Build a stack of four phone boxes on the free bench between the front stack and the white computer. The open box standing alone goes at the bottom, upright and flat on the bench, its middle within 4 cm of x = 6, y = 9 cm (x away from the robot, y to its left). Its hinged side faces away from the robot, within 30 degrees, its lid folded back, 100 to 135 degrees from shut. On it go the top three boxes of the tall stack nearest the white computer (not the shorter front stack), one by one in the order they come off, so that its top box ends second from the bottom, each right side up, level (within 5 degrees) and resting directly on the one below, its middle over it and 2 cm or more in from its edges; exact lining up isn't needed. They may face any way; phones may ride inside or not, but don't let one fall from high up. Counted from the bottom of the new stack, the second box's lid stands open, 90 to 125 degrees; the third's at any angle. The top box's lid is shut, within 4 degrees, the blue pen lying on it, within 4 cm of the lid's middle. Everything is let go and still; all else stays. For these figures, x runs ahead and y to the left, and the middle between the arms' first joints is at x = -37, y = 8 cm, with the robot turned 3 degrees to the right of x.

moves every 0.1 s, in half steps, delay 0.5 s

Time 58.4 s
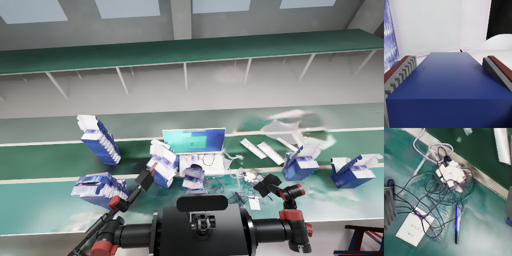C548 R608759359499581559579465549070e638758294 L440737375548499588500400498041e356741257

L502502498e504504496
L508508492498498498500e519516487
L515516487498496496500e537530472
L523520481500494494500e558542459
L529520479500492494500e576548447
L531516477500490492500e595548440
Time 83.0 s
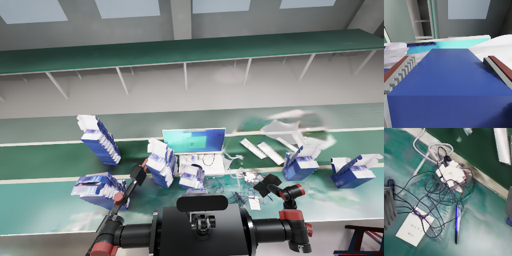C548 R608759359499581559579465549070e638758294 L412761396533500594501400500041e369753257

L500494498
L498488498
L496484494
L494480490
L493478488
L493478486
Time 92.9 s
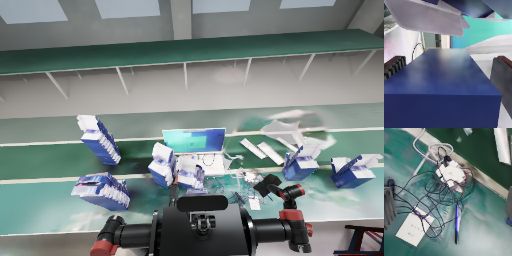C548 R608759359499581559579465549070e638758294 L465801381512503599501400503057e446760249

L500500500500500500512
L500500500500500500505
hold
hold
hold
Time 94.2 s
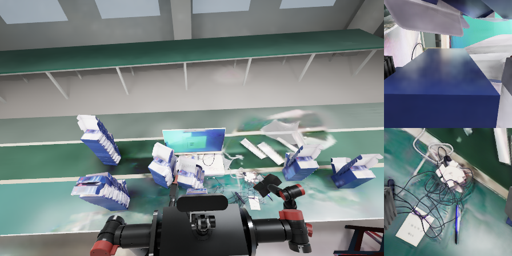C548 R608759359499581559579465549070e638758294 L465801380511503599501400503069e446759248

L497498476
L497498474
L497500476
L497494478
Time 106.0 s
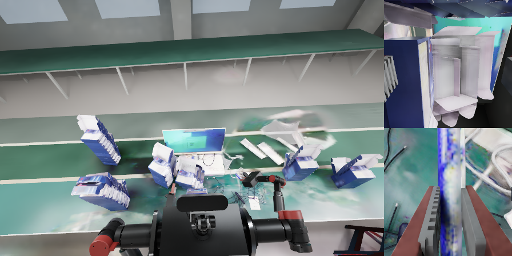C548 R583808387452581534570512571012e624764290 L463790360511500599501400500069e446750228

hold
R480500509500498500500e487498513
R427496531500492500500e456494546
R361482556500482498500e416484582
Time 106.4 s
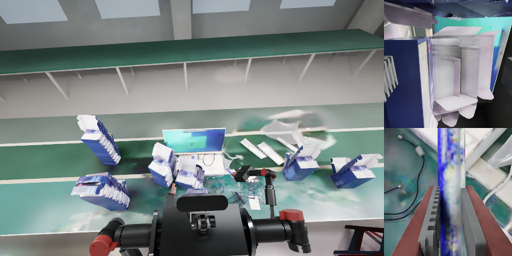C548 R576804390449580533567512573012e617764299 L463790360511500599501400500069e446750228

R307460569504474492500e383464609
R275436564513466485500e365440612
R271414552519462475500e359416604
R292402537526462467500e364400586
R331402520530466465500e383402561
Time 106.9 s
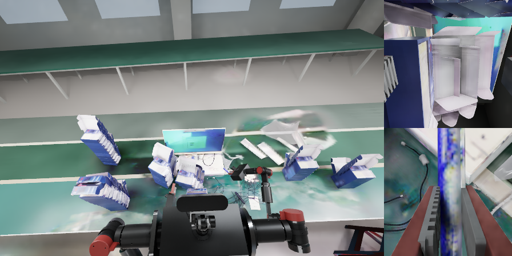C548 R562804396449581529563512577012e607761307 L463790360511500599501400500069e446750228

R381418511527474471500e412418534
R432446505519486483500e447448516
R476480503506496492500e480478507
R496496500
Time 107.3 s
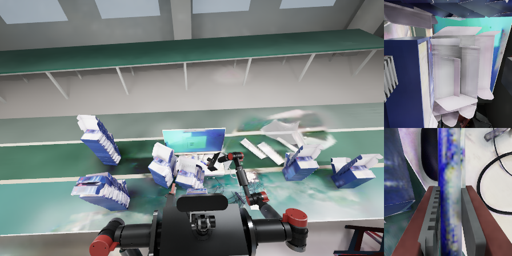C548 R515788408456586527540492591012e582748327 L463790360511500599501400500069e446750228

hold
hold
hold
hold
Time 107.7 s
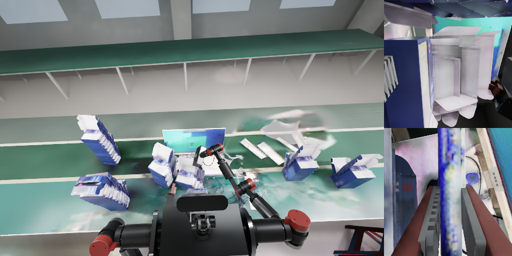C548 R497776409465588533526475593012e567735334 L463790360511500599501400500069e446750228

R494504490502500500500
R489506479504500500500
R487508475504500498500
R489508479
R489502477
R489498475
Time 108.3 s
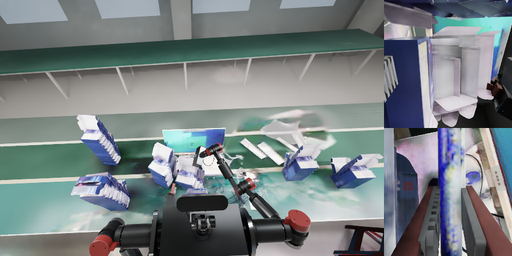C548 R497776409466587535526473593012e566735333 L463790360511500599501400500069e446750228

R487498475498498502500
R489498477e483506479
R491500478498500500500e481506479
R487500473496500500500
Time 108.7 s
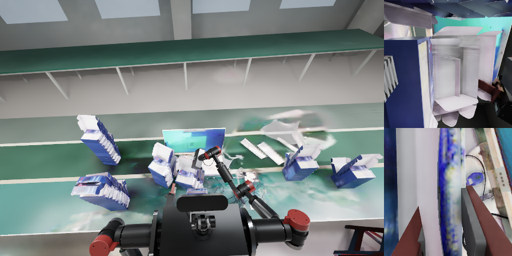C548 R495777404467587536526472592012e565738330 L463790360511500599501400500069e446750228

R487500473496500502500
R489500477
R489502477496500500500
R489504475
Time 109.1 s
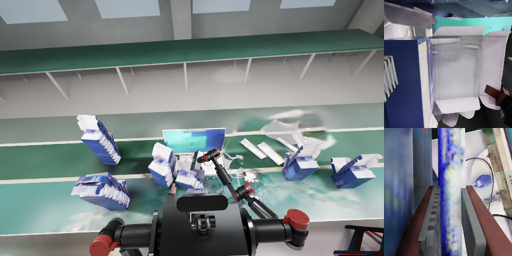C548 R493777399466587535525473593012e563740327 L463790360511500599501400500069e446750228

R487504475496500502500
R489504477
R489506479496500502500
R489512477494500502500
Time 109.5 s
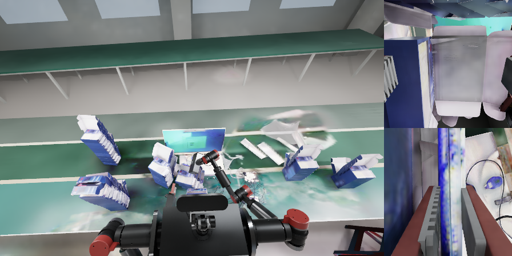C548 R490777394465588532526476594012e561741324 L463790360511500599501400500069e446750228

R489514477494500502500
R491512482
R491514484496500502500
R491518482494500502500
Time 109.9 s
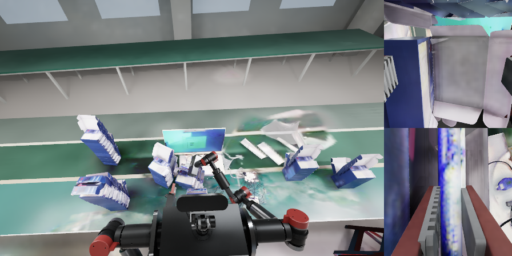C548 R488778389465589530526478594012e560741322 L463790360511500599501400500069e446750228

R491518482494500502500
R491516484494500502500
R493518488
R494518492496500500500
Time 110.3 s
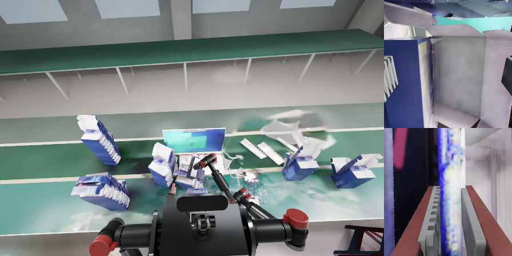C548 R486781385464589527526482595012e559742320 L463790360511500599501400500069e446750228

R496518492494500500500e506500506
R496516492
R498514494496500502500
R498510496
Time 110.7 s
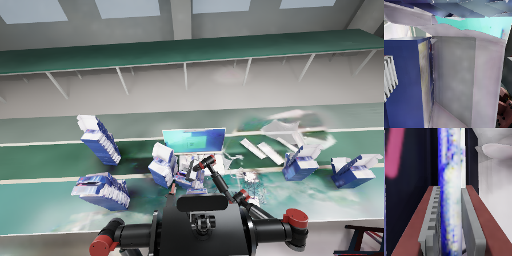C548 R484785382463590524526486595012e559743319 L463790360511500599501400500069e446750228

R498512498
R498512498496500502500
R500510498
R500510500
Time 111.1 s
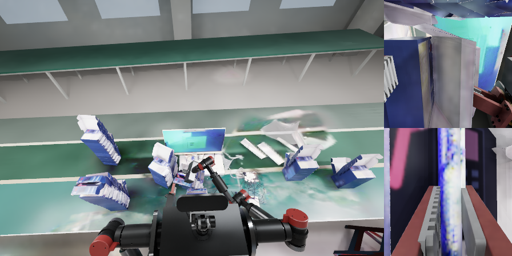C548 R483788379462590520526489596012e559743318 L463790360511500599501400500069e446750228

R500508500498500500500
R500508500496500500500
R500506500
R500504500498500502500
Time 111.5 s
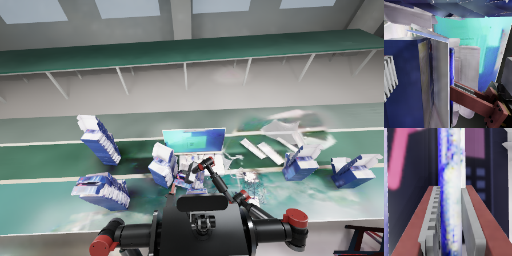C548 R482790379461590518526492596012e559744318 L463790360511500599501400500069e446750228

R500506500
R500506500
R498504498498500500500
R500504498e508498510
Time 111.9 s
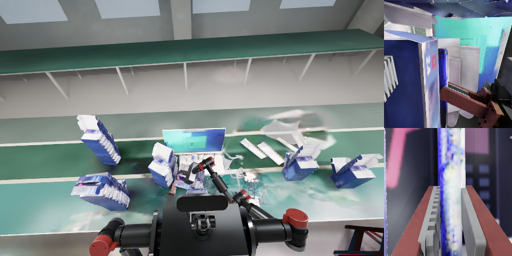C548 R482792378461591516526494596012e559744318 L463790360511500599501400500069e446750228

R500504500e510500510
R502504502498500500500
R500504500
R500504500
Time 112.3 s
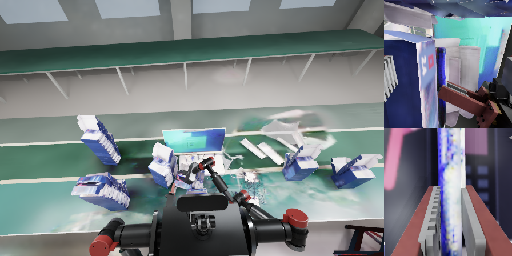C548 R482794378461591515526495596012e560744319 L463790360511500599501400500069e446750228

R500504500498500502500
R500506500
R500506500
hold
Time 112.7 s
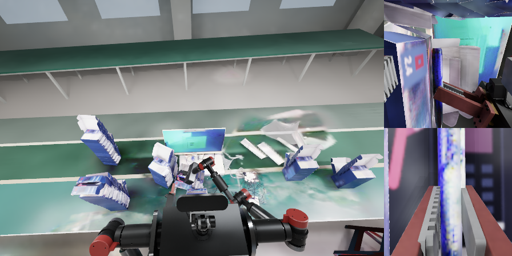C548 R482795378461591514526496596012e561744320 L463790360511500599501400500069e446750228

hold
hold
hold
hold
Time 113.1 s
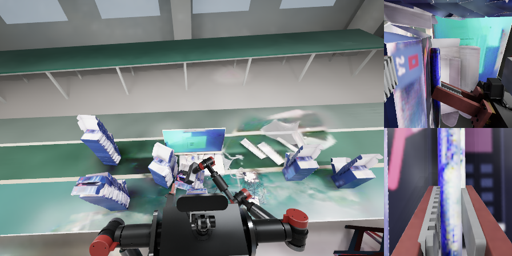C548 R482795379460591514526497596012e561744320 L463790360511500599501400500069e446750228

R500502500
R500504500
R500504500498500500514
R500502500498500500508
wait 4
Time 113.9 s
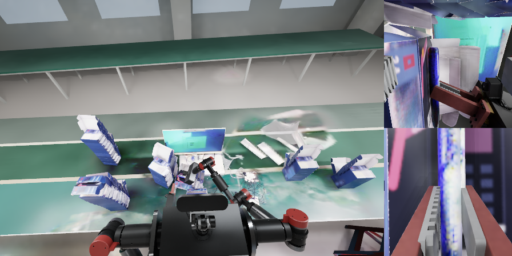C548 R482796378460591513526498596018e561744320 L463790360511500599501400500069e446750228

hold
R500498500500500500508
R500498500500500500508
R504488500500500500509
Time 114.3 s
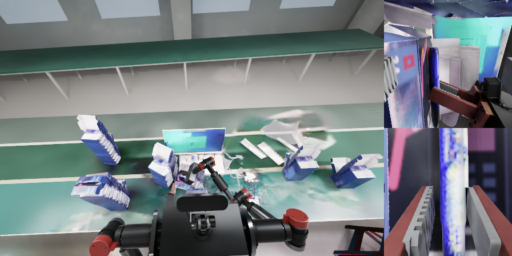C548 R482796378460591513526498596020e561743320 L463790360511500599501400500069e446750228

R508476500500500500506
R506478502
R510480500500500500516
R514478499500500500516
R512482501500500500507
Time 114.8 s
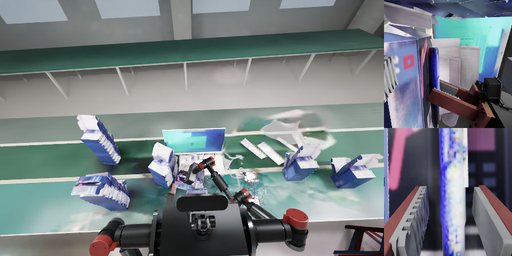C548 R483795378460591512526498597031e561743320 L463790360511500599501400500069e446750228

R512482501
R516480499
R514482499
R514482499
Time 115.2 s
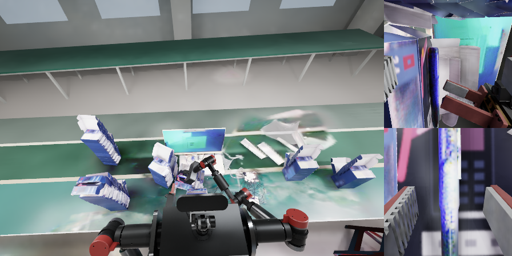C548 R485790378460591513526498597049e562743321 L463790360511500599501400500069e446750228

R516478501
R512482501
R512482501
R516478499
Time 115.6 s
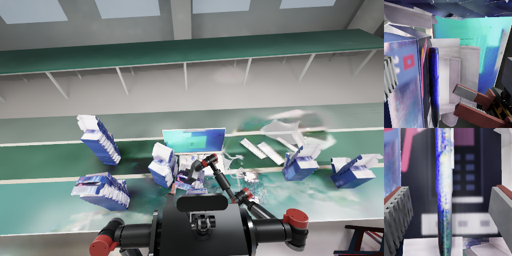C548 R488786378460591513526498597049e563744322 L463790360511500599501400500069e446750228

R514482499
R506492500
hold
hold
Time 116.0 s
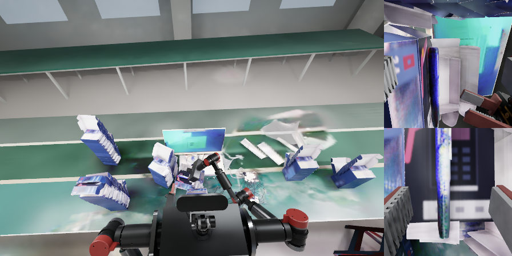C548 R491782378460591512526498597049e564744322 L463790360511500599501400500069e446750228

hold
hold
hold
hold
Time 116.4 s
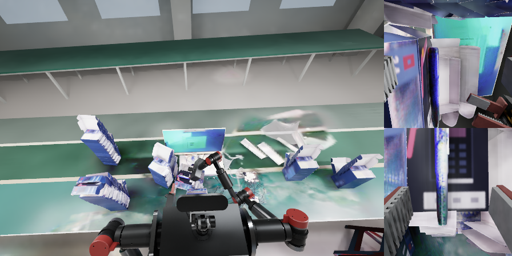C548 R492780378460591512526498597049e565744323 L463790360511500599501400500069e446750228

hold
hold
hold
hold
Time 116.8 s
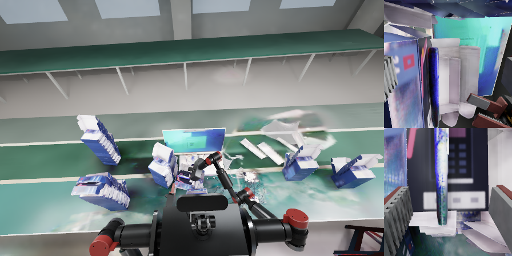C548 R492780378460591512526498597049e565744323 L463790360511500599501400500069e446750228

hold
hold
hold
hold
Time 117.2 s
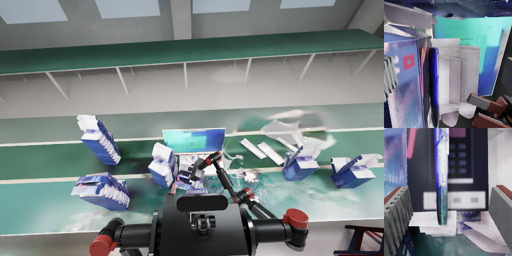C548 R492780378460591512526498597049e565744323 L463790360511500599501400500069e446750228

done
